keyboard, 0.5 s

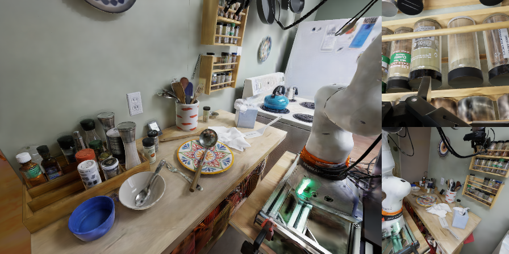R 210 -176 1017, -40 73 55, -82 -2 -57, 88. Camera 456, 1 46 89, 100 -3 0

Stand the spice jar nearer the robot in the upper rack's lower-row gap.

esc
